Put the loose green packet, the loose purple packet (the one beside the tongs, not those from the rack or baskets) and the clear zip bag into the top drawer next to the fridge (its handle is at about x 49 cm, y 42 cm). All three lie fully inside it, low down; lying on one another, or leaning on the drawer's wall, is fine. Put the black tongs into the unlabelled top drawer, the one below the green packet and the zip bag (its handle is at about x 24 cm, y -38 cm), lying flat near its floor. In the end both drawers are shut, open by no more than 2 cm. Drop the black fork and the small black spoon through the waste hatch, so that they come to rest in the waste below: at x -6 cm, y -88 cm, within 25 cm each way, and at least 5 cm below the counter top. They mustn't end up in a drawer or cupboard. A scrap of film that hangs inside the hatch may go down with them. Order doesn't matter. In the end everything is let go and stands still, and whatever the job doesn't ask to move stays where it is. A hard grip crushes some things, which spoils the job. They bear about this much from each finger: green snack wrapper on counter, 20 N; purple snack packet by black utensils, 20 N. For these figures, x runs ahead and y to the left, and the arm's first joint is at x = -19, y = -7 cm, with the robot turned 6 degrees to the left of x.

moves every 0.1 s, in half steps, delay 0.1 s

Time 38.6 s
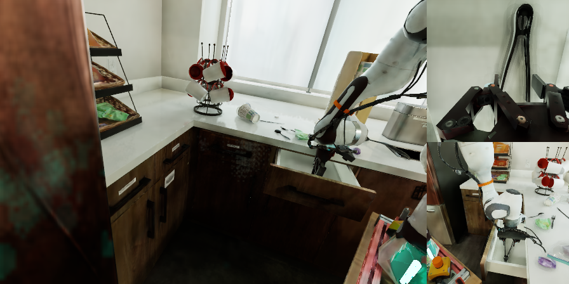C525 R634629453501600501467502406056e638472385

R502430494
R501450488
R501470484
R501488480494500500500
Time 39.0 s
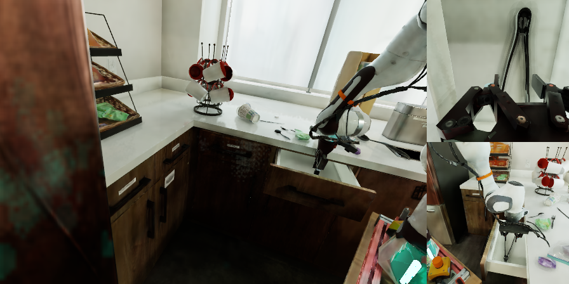C525 R634620454501600502467502406056e638467379

R503498482494500500500
R503500484494500500500
R501498488
R502496494
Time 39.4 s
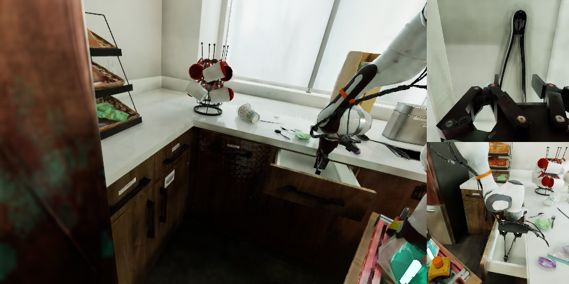C525 R634620452501600500467500406056e638467378

R500496498
hold
hold
hold
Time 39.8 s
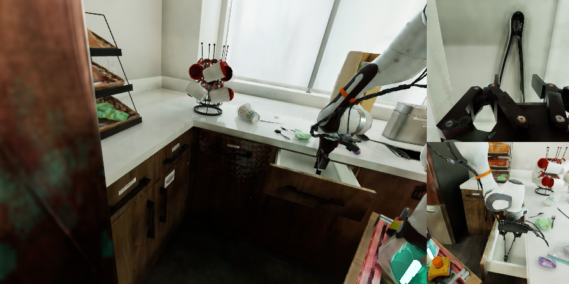C525 R634619452501600499467500406056e638466377

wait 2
R500476500500500500494
R500452500500500500494
R498424498506500494488
R496406496514502489492
